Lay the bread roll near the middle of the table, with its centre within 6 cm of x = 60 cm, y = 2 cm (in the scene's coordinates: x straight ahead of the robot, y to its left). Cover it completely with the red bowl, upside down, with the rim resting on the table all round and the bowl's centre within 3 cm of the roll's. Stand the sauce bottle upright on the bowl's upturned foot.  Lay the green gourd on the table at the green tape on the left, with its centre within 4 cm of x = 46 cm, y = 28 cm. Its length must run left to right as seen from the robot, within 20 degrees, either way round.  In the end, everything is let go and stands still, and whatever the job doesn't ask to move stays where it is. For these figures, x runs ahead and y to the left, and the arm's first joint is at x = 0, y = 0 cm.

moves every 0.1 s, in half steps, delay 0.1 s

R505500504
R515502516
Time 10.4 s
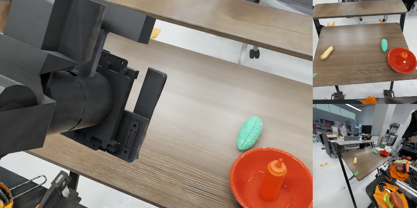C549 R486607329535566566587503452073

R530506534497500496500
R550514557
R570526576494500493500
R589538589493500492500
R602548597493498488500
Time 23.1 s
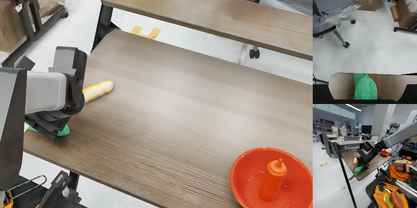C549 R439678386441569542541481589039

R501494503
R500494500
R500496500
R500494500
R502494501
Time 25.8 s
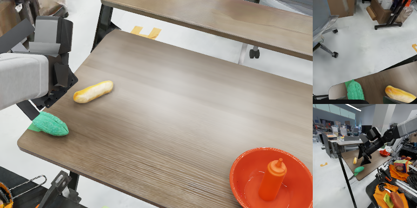C549 R442659388455565561572485568067

R528484544512562508500
R529484542512562508500
R529486541512562508500
R530490539512562508500
R529496536509562509500
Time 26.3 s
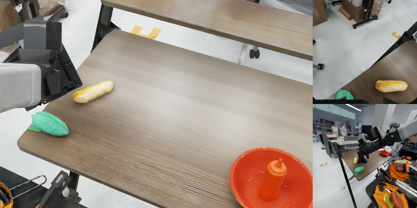C549 R445658394476561576591487539067

R530502534509562509500
R531508532506562510500
R531516532506562510500
R531520532504562511500
R533522533504562511500
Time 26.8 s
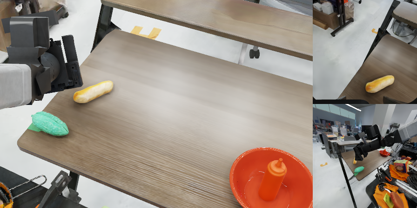C549 R449656398500557582599492506067

R531522532504562511500
R533522529504564511500
R531530524502564510500
R529538518498562510500
R530546512496562509500
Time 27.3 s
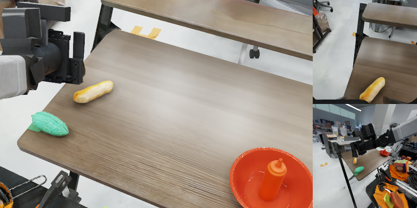C549 R453654406525552582596500471067

R530552507495562511500
R528556502493562510504
R525558499493558510500
R521556492493546506500
R518556486491542505500
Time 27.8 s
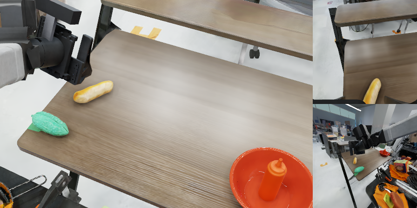C549 R456656410545553571581508442070

R516558485491540505500
R511556490494540504500
R508554488492536503500
R507554486492534503500
R507548486491524500500
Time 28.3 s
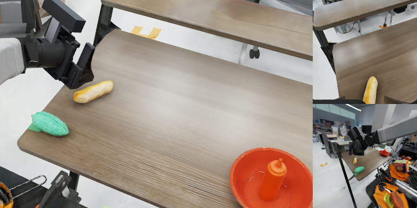C549 R457660410556555561567512427070

R508544484490516498500
R508540484491510496500
R505538489491508496500
R504536491493506497500
R502536492491504496500
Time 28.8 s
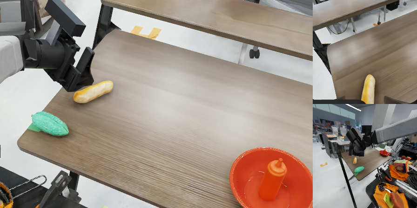C549 R458661410559556557563512423070

R500534491493502497500
R499522493495502497500
R499506497
R501494503
R502492505
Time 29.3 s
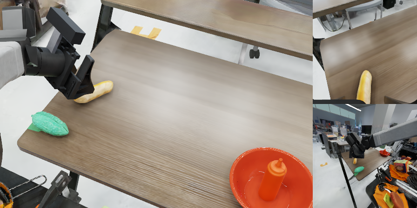C549 R458666408561558554562508422070

R500492504
R501496503
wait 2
R501506503
R500514504500502500500
R503528508500506500500
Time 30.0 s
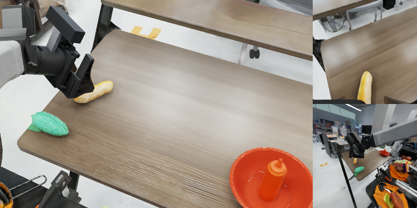C549 R458665408561557554562508422070

R506544512500508500500
R511552510498508499500
R515554505496506500500
R513538502
R514526504
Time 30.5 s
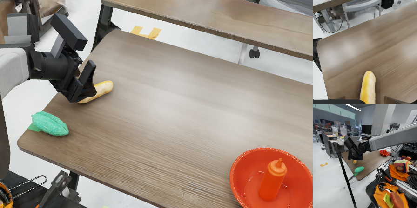C549 R459674411563557553559509420070

R514518507
R516516508
R516518503
R517522501
R519522502
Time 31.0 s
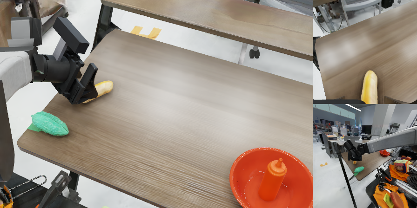C549 R459676412563557553559509420070

R520522505
R518520504
R516518503
R513514502
R511510501
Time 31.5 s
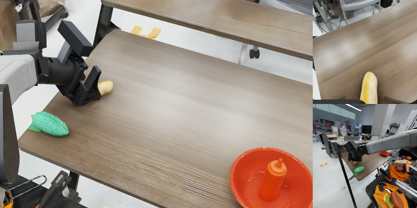C549 R461678413564557552558509419070

R508508502
R509508500
R509508500
R509510500
R507508499
R504506500
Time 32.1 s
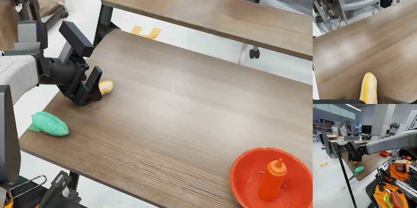C549 R462679413564557552558509419070

hold
hold
hold
hold
hold
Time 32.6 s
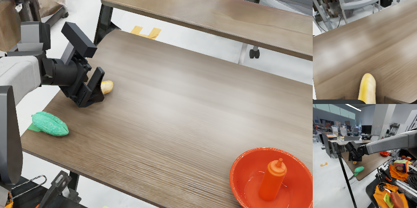C549 R462679413563557552558508419070

R497500501500500500460
R500500500501500498460
R498500499500500500460
R499500497500500500463
R499500497500500500473
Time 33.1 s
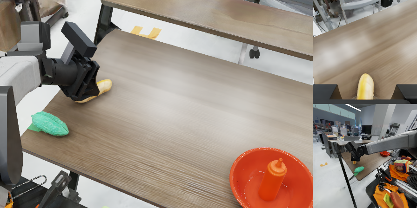C549 R462679414563557552559509419024

R499500497500500500476
R499502497500500500476
R501502498500500500476
R501492498
R500482496
R505456494
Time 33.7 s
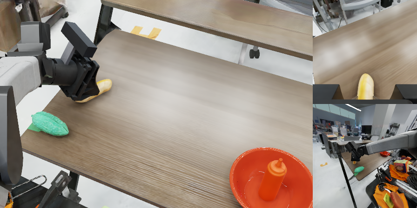C549 R462679414563557552559509419024

R513430491498504499490
R535418481498510499490
R557404478502516501490
R582406477507522499490
R598420471507526499490
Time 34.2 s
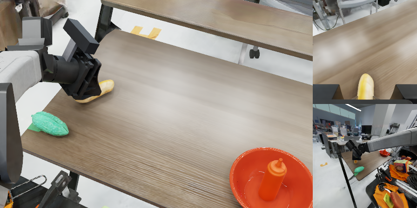C549 R467673410565559548556506417024

R603446465505528498490
R598468462504528500490
R565476471503522499490
R560474476505520498490
R568468479508522497490
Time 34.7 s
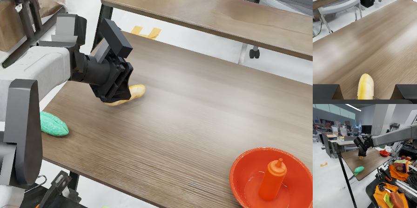C549 R485673404571559537543505410024

R552468485508518497490
R563462484510520498490
R579460478511524496490
R592460470508528497490
R600458466508530497490
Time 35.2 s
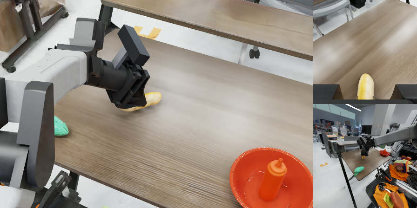C549 R495674399574560530534505406024

R600460468508530497490
R592462475509526495490
R564464486509520495490
R547484489506516496490
R536500490504512497490
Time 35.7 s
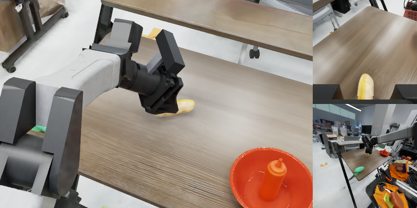C549 R512672393579558521520507402024

R533510491504510497490
R526514492501508498490
R522518495502508496490
R521518497504506497490
R520516501504506495490
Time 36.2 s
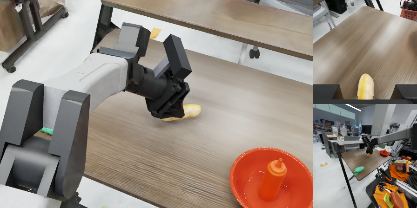C549 R514675392579559518518506402024

R517514501506506496490
R515520501504504497490
R513524495
R513526495
R512522494
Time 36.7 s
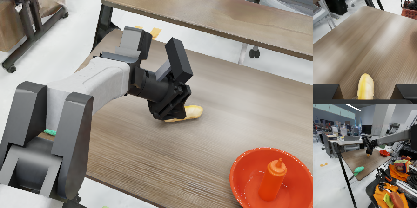C549 R515677393579558519518508402024

R511514496
R511508496
R510504498
R511506496
R511506496
R511506496
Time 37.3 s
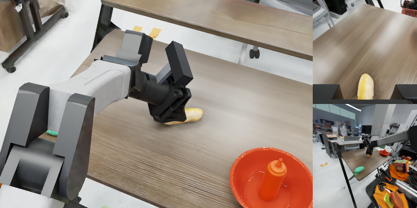C549 R515678393579558519518508402024

R509506495
R504502497
hold
hold
hold
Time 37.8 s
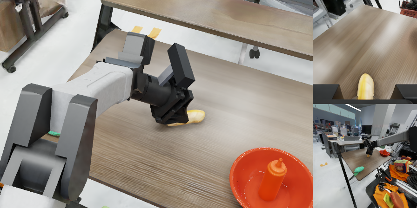C549 R516679392580557518517508402024

R499496502500500500534
R499494502500500500534
R497486501500500500532
R496478500500500500511
R492448498
R486420498
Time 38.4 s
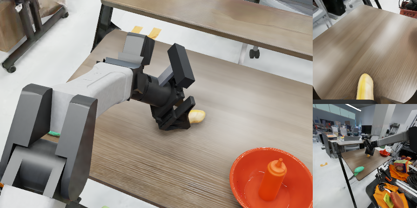C549 R516679391580557518517507402058

R487386490503498499500
R493350488505494498500
R498356495510494498500
R506362487509488495500
R515386469504482497500
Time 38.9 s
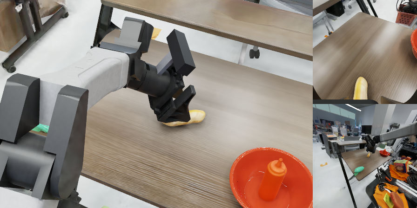C549 R516663389580556519517508402058

R522408449498478499500
R532404451502476496500
R538396456507472494500
R536388462510470494500
R535396464512468493500
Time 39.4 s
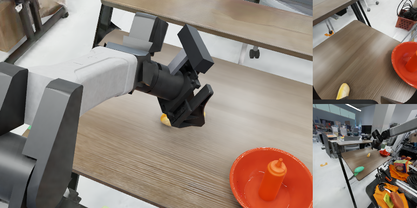C549 R522655374578558522526501404058

R537406460512468493500
R525428476510472494500
R524446472507472494500
R524456467508470493500
R516460472507474494500
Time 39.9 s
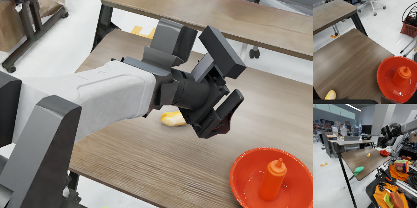C549 R529649363575558532537502407058

R524456467508474493500
R534450465511474490500
R521450475511476492500
R527452466509474491504
R530452465510472489500
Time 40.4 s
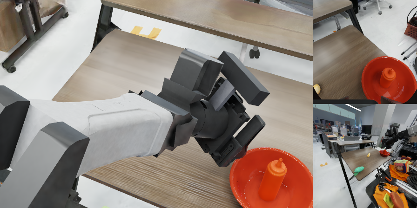C549 R536650352572558537545502410058

R519456474509474491500
R524466467507474490500
R525474470508474488500
R516476475508474488500
R516482481507476490500
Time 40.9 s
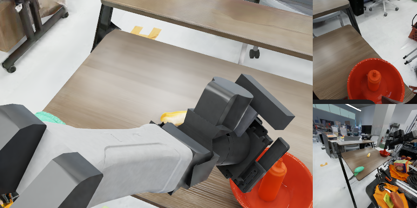C549 R541653341569558544553502415061

R512480493508476488500
R510480502510478489500
R506486501508480488500
R504488502507482490500
R503492504504484491500
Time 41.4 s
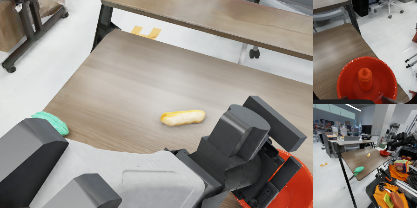C549 R544655338567555550559502419061

R499496506503486493500
R498500508503488495500
R497508505502488496500
R496514503501490498500
R496510500501490498500
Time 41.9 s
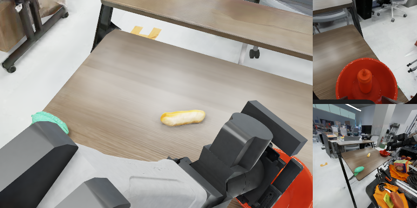C549 R545657338566554553562501422061

R495502502501492498500
R496496505502492496500
R497492505502492496500
R496494505502494496500
R494496504501494498500
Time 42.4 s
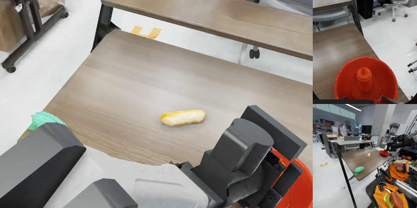C549 R545658338565553554563501422061

R495496502
R498494504
R499492502
R501492503
R502492501
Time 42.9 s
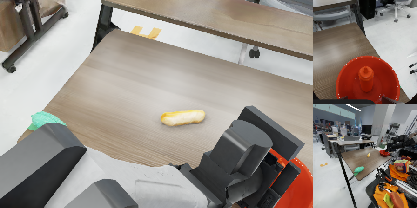C549 R544658338564553555565501424061

R502492501
R502492501
R502492501
R502494501
R506498505
R513502510
R525512521
R538522531
R545534537
R538540531
R525532521
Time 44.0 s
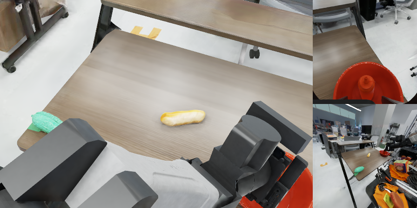C549 R550661343564552556565501424061

R524524520
R522520519
R524520520
R516522512
R513524510
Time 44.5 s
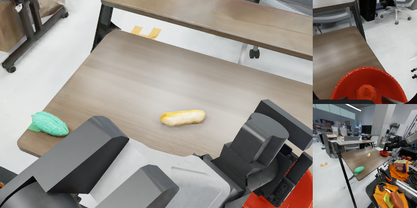C549 R553663346565551556565501424061

R513526510
R516526512
R513526510
R512524508
R510524507
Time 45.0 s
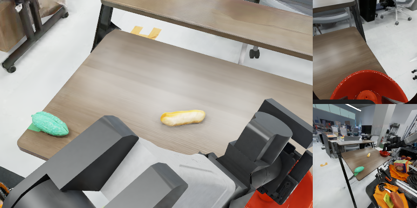C549 R555664348565551556565501424061

R508522506
R505524503
R502524501
R502524501
R502522501
R502522501
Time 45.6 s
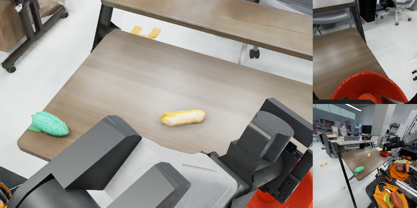C549 R556664349565551556565501424061

R500520500
R497514496
R497508496
hold
hold
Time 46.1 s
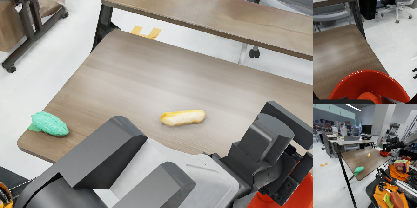C549 R556667348564553556565501424061

hold
R502498501500500500460
R502498501500500500460
R502498501500500500460
R500500500500500500469
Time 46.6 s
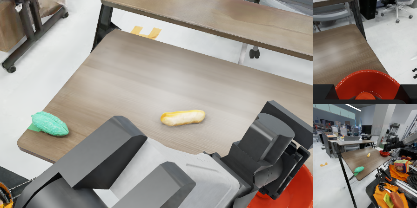C549 R556667349564553556565501424030

R500502500500500500470
R500500500500500500470
hold
R500490500
R500480500
R500456500
R500432500
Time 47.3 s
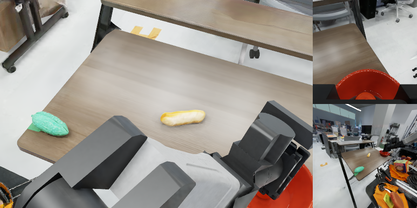C549 R556667348564554555565501424030

R499408502
R502384505504500495490
R510374525508498493490
R512382541508496493490
R510406562504494495490
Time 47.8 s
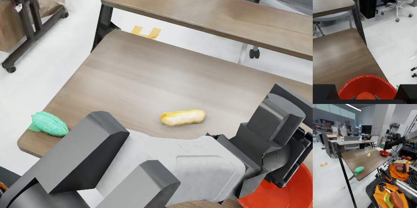C549 R558654350564553555565501424030

R503430572503494499490
R491462560499494502490
R487500565495494506490
R488526563490494511490
R493530548491496509490
